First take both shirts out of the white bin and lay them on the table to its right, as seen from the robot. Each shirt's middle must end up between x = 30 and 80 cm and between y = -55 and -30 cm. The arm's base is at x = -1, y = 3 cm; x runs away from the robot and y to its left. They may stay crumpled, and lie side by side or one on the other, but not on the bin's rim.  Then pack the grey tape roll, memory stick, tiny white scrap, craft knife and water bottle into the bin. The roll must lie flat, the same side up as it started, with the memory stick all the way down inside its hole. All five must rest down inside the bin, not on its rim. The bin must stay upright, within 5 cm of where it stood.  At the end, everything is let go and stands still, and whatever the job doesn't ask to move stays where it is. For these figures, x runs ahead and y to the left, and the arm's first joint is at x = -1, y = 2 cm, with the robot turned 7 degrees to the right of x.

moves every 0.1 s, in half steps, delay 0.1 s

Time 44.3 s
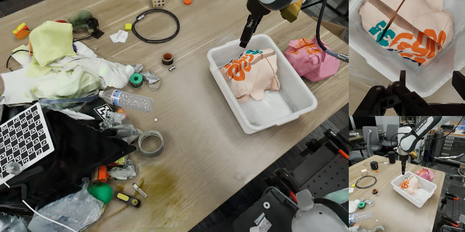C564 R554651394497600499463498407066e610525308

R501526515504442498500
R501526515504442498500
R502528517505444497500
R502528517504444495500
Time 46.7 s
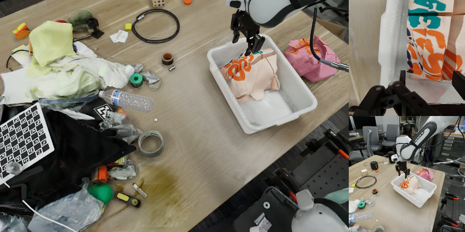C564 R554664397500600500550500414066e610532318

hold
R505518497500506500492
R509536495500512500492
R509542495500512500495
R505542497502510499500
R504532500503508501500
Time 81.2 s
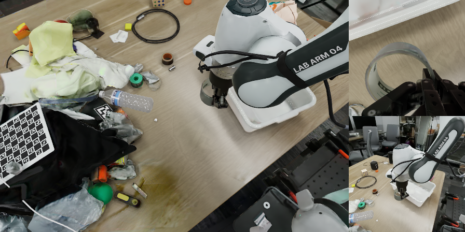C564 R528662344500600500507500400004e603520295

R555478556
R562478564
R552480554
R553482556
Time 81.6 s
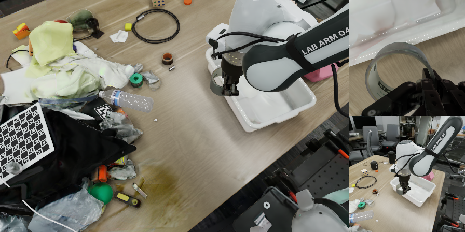C564 R537661353500600500507500400004e606519297

R555484556
R562486564
R552488554
R553488556
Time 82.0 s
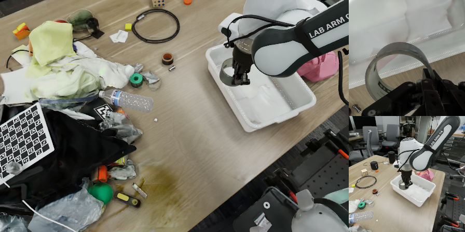C564 R546660361500600500507500400004e609519298

R554488557
R558488566
R547486558
R548488563
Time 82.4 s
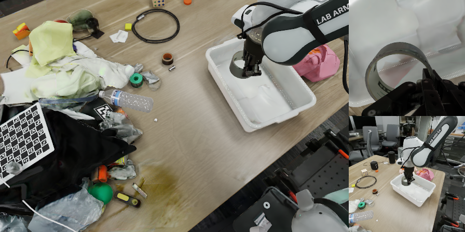C564 R555660369500600500507500400004e612519300

R548490567
R553494573
R541496564
R540516565
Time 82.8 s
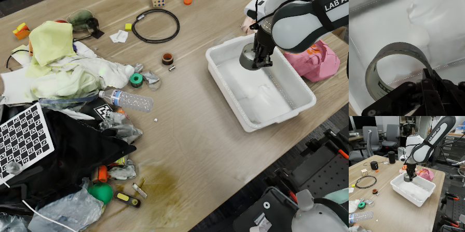C564 R564659377500600501507501400004e614520302

R537536564
R540552569
R527546563
R514562556
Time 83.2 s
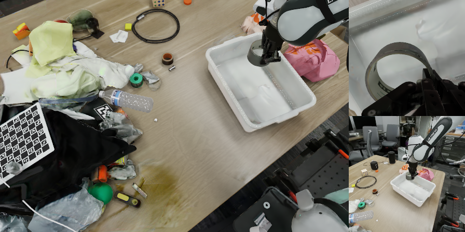C564 R572664382501600499507499400004e615522307

R503576548
R499592544
R497580540
R496578539503496501496
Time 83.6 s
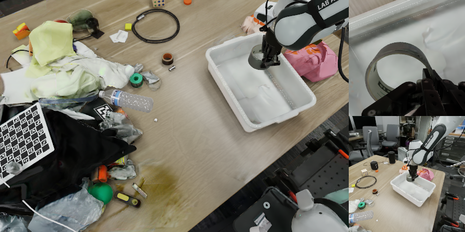C564 R574675384500600498507498400004e614527313

R493570538504496500496
R492564536505494502496
R491558534505494502496
R492550532506494499496
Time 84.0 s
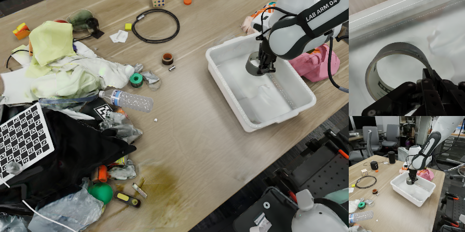C564 R574684385500600498506498400004e612533319

R492538532506494499496
R494532531506494499496
R491528530506494499496
R493526529506494499496
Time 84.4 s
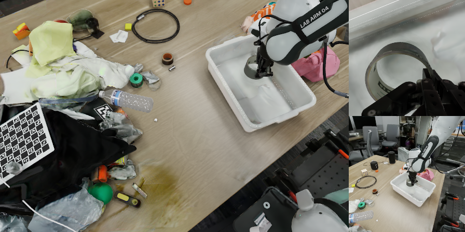C564 R574689386500600498507498400004e611536322

R492526527506496499496
R492528527506496499496
R492528527504496500496
R492522527504496500496
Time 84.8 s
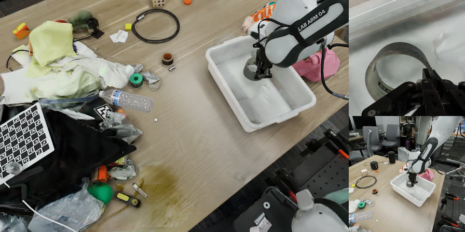C564 R574691386500600498507498400004e610537323

R492516527506496499496
R492512527506496499496
R492508527506494499496
R491508525506494499496
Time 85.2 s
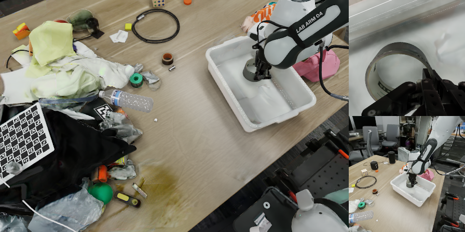C564 R574692386500600498507498400004e610539324

R491508525506496499496
R493508520
R496508514
R497504506
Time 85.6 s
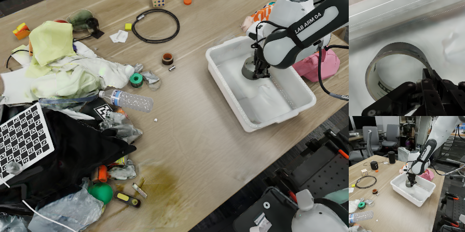C564 R573693389500600500509500400004e610540325

hold
hold
hold
hold
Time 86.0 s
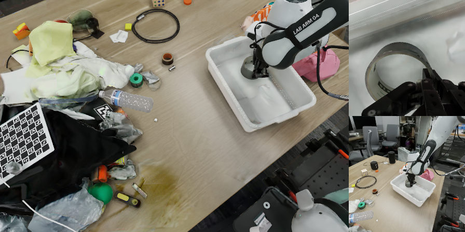C564 R573693389500600500509500400004e609540325

hold
hold
R502500499500500500524
R502500499500500500524
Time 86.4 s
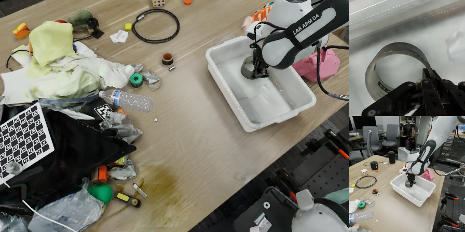C564 R573693389500600501508500400006e609540325

R502500499500500500522
R501500497500498500513
hold
hold
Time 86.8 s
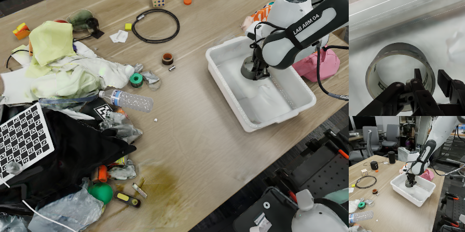C564 R573693389500600501509501400028e609539324

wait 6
R502464495
R502426492
R499380482498500501500
R499346469
R479340441496510500500
